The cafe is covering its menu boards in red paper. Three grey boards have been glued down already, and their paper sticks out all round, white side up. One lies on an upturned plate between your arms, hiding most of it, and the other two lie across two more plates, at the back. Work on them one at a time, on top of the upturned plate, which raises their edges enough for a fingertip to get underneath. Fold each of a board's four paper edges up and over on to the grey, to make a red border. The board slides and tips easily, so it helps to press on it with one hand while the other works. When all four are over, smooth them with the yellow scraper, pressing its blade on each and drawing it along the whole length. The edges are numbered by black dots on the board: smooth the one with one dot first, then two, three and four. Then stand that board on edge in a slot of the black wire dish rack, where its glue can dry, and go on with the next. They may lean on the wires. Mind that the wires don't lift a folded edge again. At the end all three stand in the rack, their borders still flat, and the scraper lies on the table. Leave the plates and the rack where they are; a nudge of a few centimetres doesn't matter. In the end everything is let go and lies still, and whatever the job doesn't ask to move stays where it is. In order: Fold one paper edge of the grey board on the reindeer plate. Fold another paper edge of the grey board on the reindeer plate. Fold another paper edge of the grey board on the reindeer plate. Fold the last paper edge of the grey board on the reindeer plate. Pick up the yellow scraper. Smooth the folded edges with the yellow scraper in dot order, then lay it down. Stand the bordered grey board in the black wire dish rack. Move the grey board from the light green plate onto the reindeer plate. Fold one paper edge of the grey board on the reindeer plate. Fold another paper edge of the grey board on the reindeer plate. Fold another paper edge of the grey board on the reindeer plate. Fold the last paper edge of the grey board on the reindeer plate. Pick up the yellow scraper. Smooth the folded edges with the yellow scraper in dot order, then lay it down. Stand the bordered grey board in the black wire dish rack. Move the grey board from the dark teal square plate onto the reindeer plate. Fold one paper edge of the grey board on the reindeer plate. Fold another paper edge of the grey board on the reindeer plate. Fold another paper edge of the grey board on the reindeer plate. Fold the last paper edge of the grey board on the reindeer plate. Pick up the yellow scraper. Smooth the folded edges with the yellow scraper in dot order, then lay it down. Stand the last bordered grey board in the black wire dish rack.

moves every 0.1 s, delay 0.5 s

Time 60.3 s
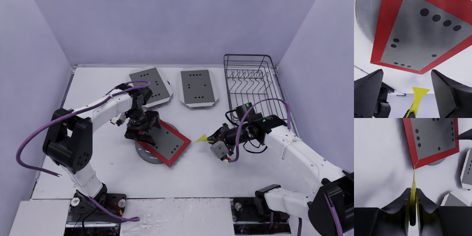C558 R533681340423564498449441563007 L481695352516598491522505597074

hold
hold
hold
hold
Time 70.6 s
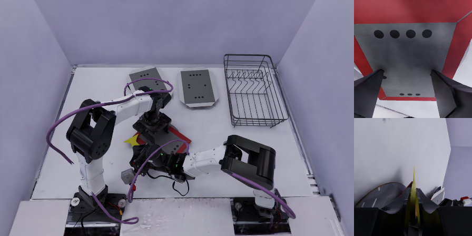C558 R460696338416543532471413540007 L483707357492600502563503577074

R530536481494501490494 L471540487493500516500
R539535473494501489494 L472540486493501516500
R545533468493501488494 L472541486493501516500
R547532466492502488494 L472540486493501516500
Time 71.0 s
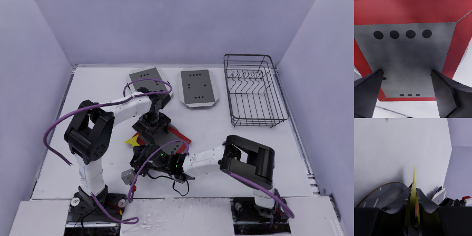C558 R460697338416543532471413540007 L483707357494600504563501577074

R548532467492502489494 L472540487493501516500
R547532468492503489494 L472540487493501516500
R547531468492503489494 L472541486493501516500
R547530469492503489494 L472541486493501516500
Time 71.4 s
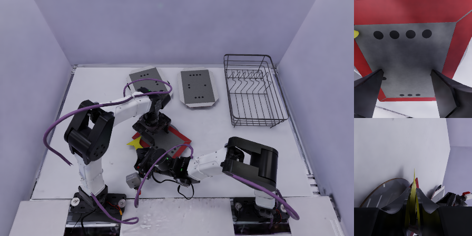C558 R466697333415542532471412537007 L483707357494600504563501577074

R548530469493503489494 L472541486493501516500
R548530470493503489494 L472540487493500516500
R548529471494503489494 L472540486493500516500
R548529472494503490494 L472540486493500516500
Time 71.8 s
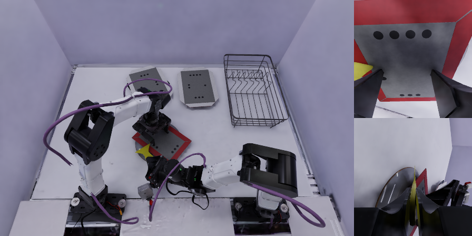C558 R476697324415542531470412537007 L483707357494600504563501577074

R548528473494504490494 L472541486493500516500
R548527474495504490494 L472540487493500516500
R547526475495504490494 L472540487493500516500
R539520481496505492494 L473540486493500516500
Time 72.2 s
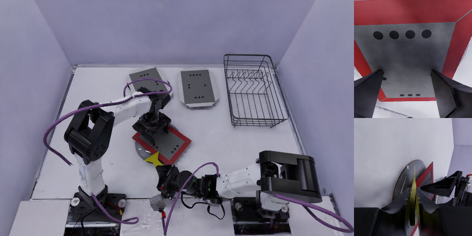C558 R486697315415542530470412537007 L483707357494600505564500577074

R531513486497505495494 L473541484492501516500
R521499493498506498494 L473541484492500516500
R516485496499506500494 L473541484492500516500
R509468503499506502494 L473541484492500516500
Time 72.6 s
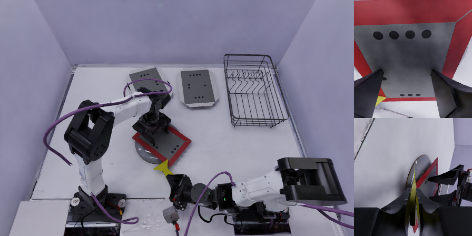C558 R497697307414542529469412537007 L483707357494600505564500577074

R506457507499506502494 L472541485492500516500
R502466508499506500494 L472541485492500516500
R503476514495511499494 L472541485492500516500
R507490522491517497494 L472541484492500516500
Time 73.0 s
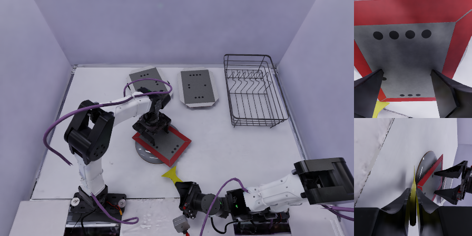C558 R504697302415544529468413538007 L483707357494600505564500577074

R510494531487523497494 L472541484492500516500
R510490535485525500494 L472541484492500516500
R509489536484526502494 L473541485492500515500
R510492535484526502494 L473541485492500515500
